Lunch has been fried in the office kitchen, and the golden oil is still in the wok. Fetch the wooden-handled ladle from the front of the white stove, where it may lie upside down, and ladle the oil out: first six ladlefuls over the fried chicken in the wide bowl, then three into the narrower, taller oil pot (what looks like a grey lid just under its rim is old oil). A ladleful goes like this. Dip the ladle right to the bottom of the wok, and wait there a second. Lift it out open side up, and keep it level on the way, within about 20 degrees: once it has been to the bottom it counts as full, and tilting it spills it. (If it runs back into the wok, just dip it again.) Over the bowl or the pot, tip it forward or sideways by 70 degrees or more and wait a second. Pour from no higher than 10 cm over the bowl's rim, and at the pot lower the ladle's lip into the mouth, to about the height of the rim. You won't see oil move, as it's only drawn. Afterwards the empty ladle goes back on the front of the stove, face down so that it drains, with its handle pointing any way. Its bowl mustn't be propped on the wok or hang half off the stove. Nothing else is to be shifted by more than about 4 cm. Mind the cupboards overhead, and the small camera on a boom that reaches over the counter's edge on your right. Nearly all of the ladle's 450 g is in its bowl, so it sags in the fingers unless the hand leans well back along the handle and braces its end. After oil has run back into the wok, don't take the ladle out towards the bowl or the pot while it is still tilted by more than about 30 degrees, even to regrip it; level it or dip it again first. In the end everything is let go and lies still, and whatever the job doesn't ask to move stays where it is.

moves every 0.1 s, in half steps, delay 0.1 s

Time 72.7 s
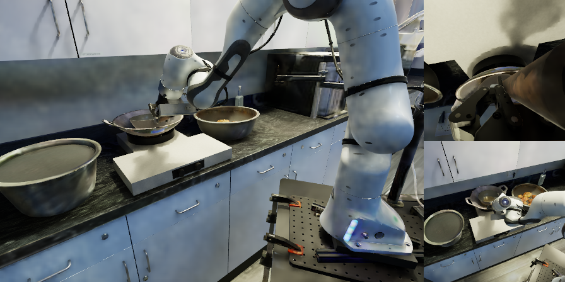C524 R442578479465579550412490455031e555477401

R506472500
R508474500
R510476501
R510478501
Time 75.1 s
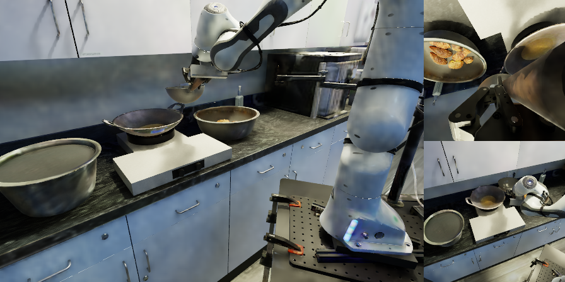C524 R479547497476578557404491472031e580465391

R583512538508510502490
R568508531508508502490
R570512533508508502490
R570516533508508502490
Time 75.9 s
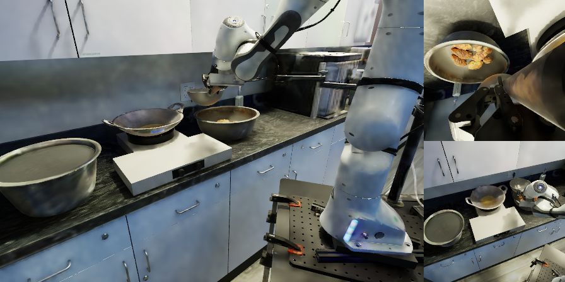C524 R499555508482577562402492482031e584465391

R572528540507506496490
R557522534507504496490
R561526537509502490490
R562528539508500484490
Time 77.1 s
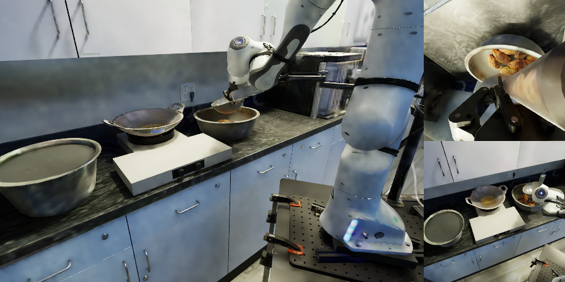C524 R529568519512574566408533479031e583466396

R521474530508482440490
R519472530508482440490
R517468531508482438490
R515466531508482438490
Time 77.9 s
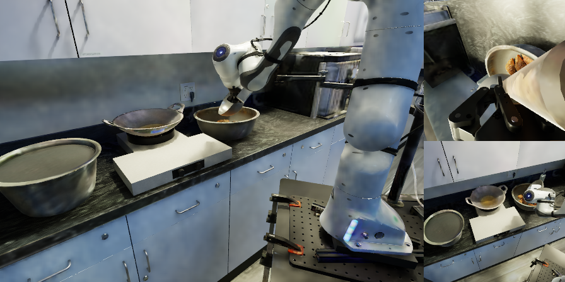C524 R534565521534562571440572466031e578467398

R506456533508482440490
R503458530508484446490
R499460529508486453490
R497462526509486457490
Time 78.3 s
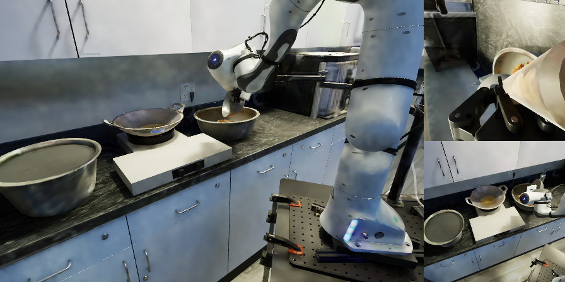C524 R536562523542553574463584461031e576468399

R497462526508488461490
R498464524510492470490
R496466522509496480490
R496470522510498486490
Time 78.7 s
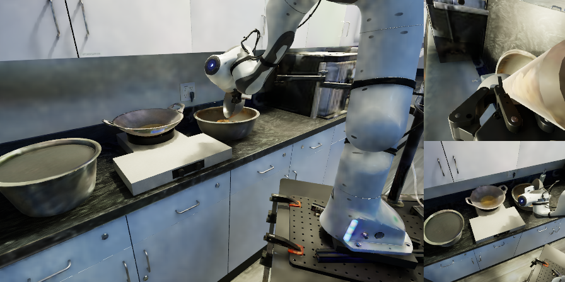C524 R536561524545546576478589459031e574468399

R497470520509498488490
R497472520509498490490
R497472518509498490490
R496476515508500492490
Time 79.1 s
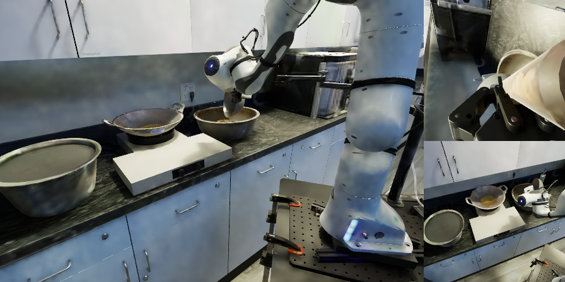C524 R536559525545545577481589460031e574469399

R497486510505500495490
R497494505
hold
hold
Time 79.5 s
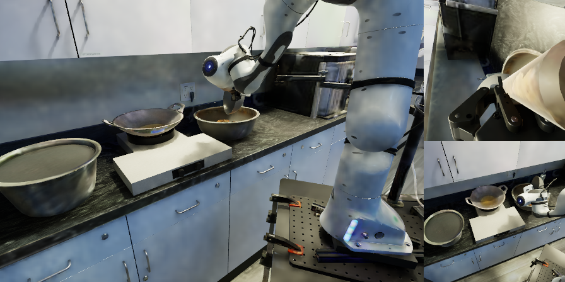C524 R535557526546541579483591462031e573469400

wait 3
R497494495500502508490
R490488491500504515490
R474476481499506529490
R459466466498510541490
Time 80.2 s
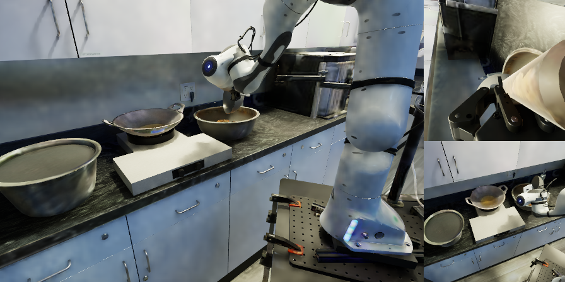C524 R534556527546541579482591463031e573469400

R441458456495508550490
R429454448494506554490
R436462454494504546490
R432468451495504544490
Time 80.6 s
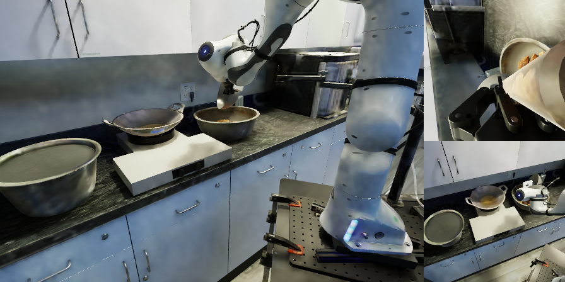C524 R527550522541550576463585463031e575467397

R428474452493502544490
R420476450492502545490
R412474450492500545490
R408474449493500544490
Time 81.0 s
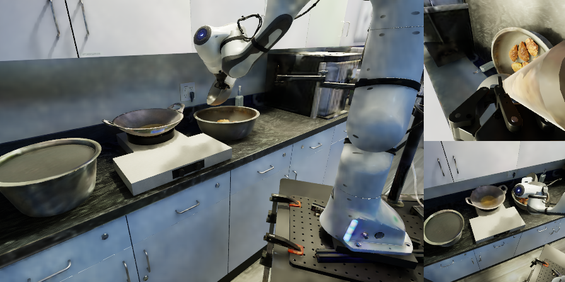C524 R515546515531560574446575462031e578466393

R406474448491500543490
R424480459493498535490
R423482461493498535490
R420484460492498537490
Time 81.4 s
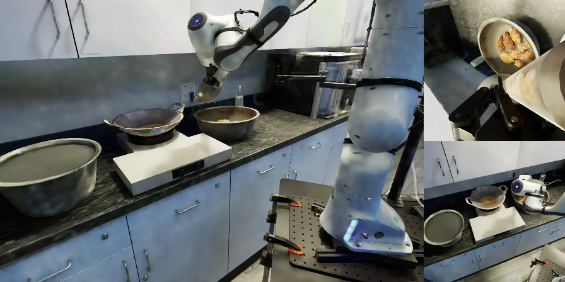C524 R504543509521566572435565460031e578466391

R410484456490500539490
R421484461491498533490
R418486460491498535490
R413488460490500537490
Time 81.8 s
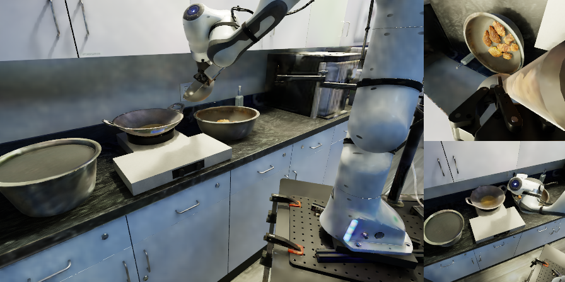C524 R494542504513570570428555458031e578465390

R405492458489500541490
R418492466491500535490
R414498467489498534490
R407504467488500536490
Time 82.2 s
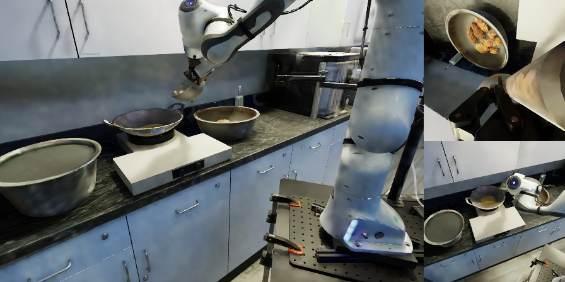C524 R483541497502575567420542456031e577466390

R398508465487500540490
R410506472489500534490
R409512470487500534490
R407514469487500534490
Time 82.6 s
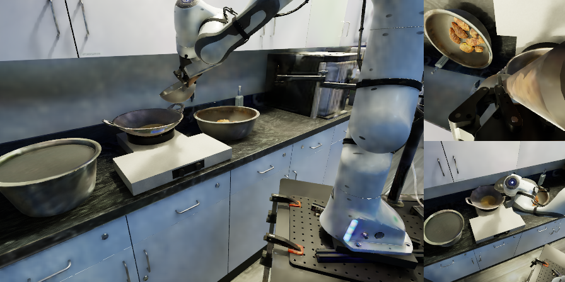C524 R472543491492578563416528455031e575466391

R399518467486500538490
R412514473487500532490
R414524475487500532490
R415534476487502532490
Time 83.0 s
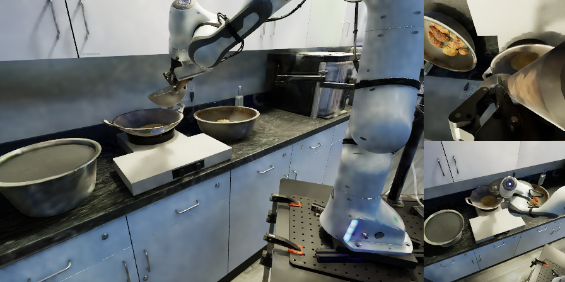C524 R462546486484579559413517453031e571467392

R412542475487502534490
R425536480488500530490
R432546484489500526490
R439556488489500524490
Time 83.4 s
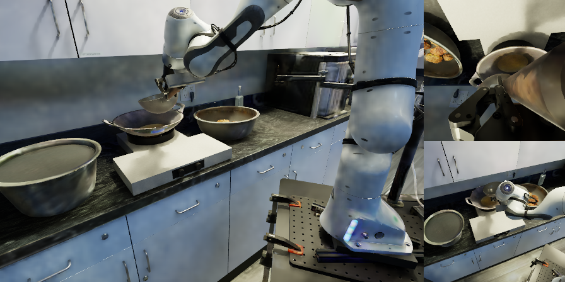C524 R452555482475580554412505453031e566470395

R443566489491502525490
R451554491492502521490
R462554496495500519490
R471546501498500516490
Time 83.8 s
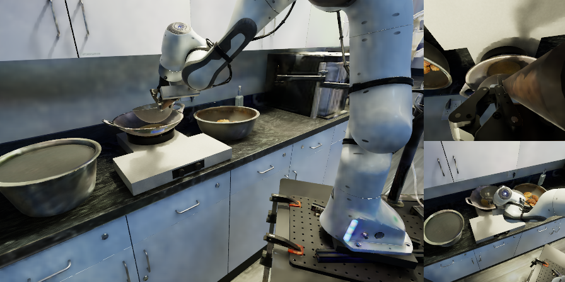C524 R447564479471581551411498454031e562472397

R476540504500500515490
R482534506500500515490
R484528504499500512490
R486512505499500512490
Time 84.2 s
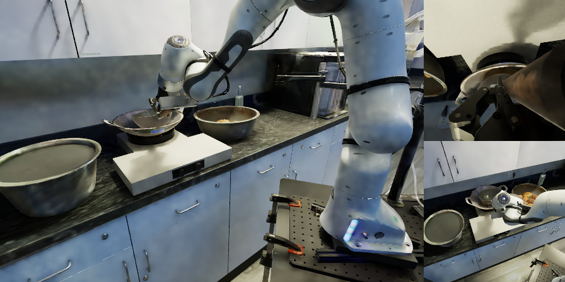C524 R445574479470581550411495454031e557475399

R489506503499500512490
R488502505501500513490
R488502505501500511490
R491506504501500511490
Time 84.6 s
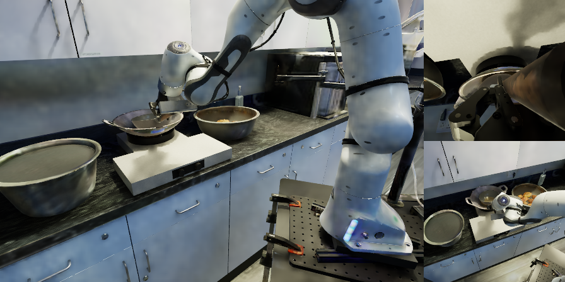C524 R445577479469581550411495454031e556476400

R491508504499498510490
R491510504499498510490
R493506504499500510490
R493504504497500510490
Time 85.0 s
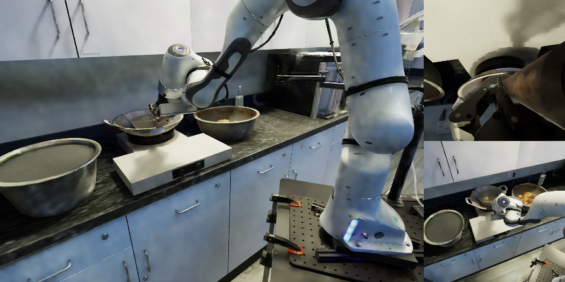C524 R444578479469580551412495454031e555476400

R493504502498500508490
R495502503498500508490
R495502503498500508490
R495502503498500508490
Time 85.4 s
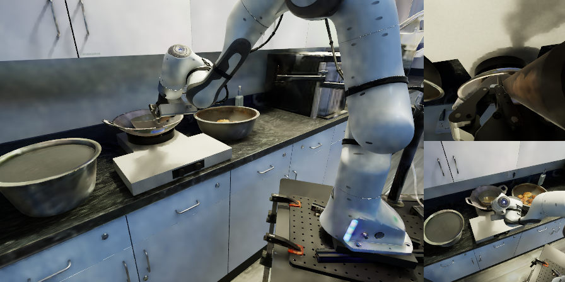C524 R444578479468580551412494454031e555476401

R496502501498500508490
hold
hold
R501498496
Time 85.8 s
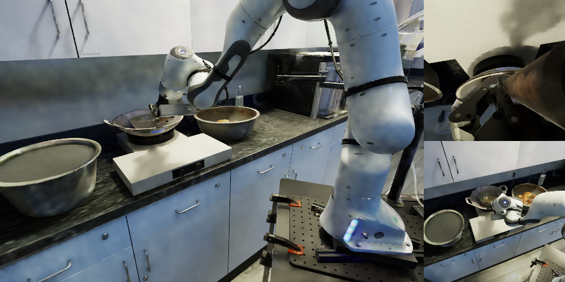C524 R443579480466579550412491454031e554477401

R501498496
R503498497
R503498497
R503498497
R503498497
R503498497
R503498497
R503498497
R503498497
R502498499
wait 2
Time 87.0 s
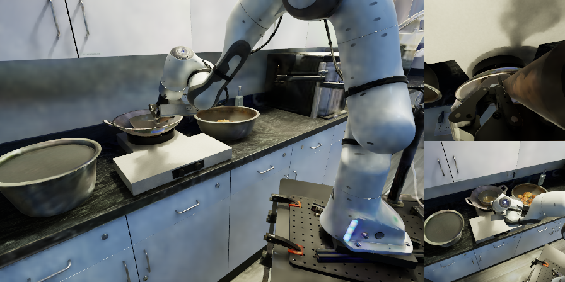C524 R443578479465579550412490454031e554477401

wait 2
R502494501
R502488501
R502484501
R501480502
R499478502
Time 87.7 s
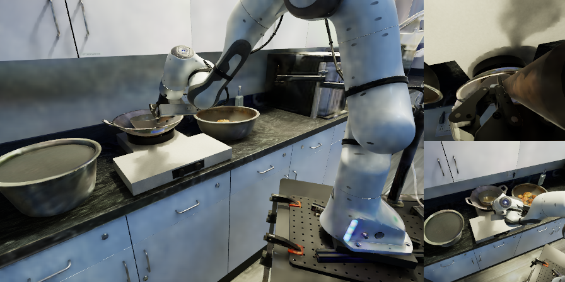C524 R443578479465579550412489455031e555476400

R499476502
R499476502
R499478502
R501480502
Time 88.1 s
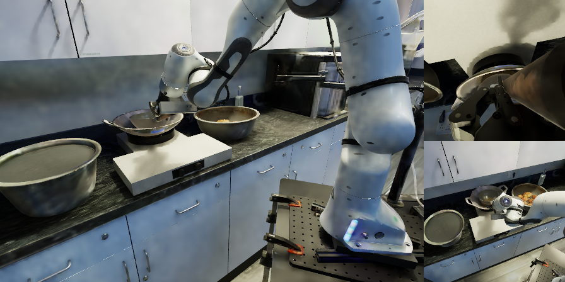C524 R443576479464579550412489454031e556476400

R502482501
R502468501
R502454501
R507424504
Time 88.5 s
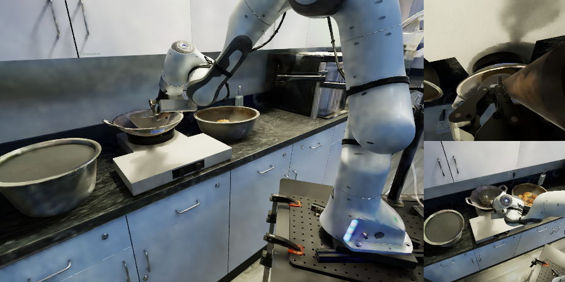C524 R443573479464579550412489455031e557474399

R513400507503500497490
R534376519503504497490
R554360531505506497490
R570380539505508497490
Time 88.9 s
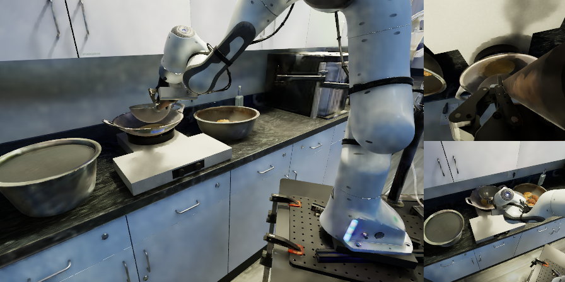C524 R446559480465579550411489457031e563471396

R582408540505508497490
R587436540505510497490
R567464528503506497490
R567478530503506497490
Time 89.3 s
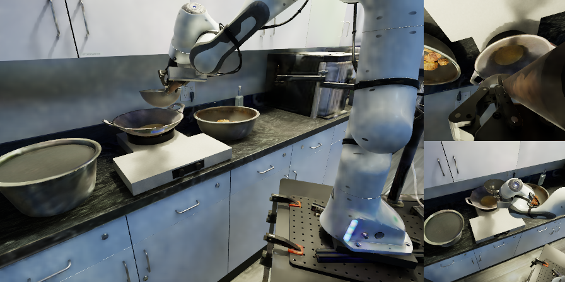C524 R457547486468578554408489462031e572467393

R571484535503508497490
R582484542505510497490
R569482537505508497490
R572486540507508498490
